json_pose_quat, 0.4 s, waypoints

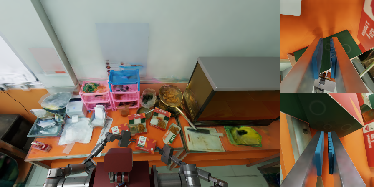R 323 -277 22, 65 51 -56, 73 -23 64, 6. L 395 -53 27, 7 -75 -66, 87 -28 41, 10. Camera -88 -70 1282, 66 -4 -75, -4 -100 2
{"right": {"position": [0.323, -0.277, 0.022], "rotation": [0.050, 0.631, 0.618, 0.466], "gripper": 0.006}, "left": {"position": [0.395, -0.053, 0.027], "rotation": [0.372, 0.781, 0.469, -0.179], "gripper": 0.010}}

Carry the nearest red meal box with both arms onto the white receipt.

{"right": {"position": [0.328, -0.263, 0.026]}, "left": {"position": [0.391, -0.066, 0.029], "rotation": [0.375, 0.781, 0.468, -0.176]}}
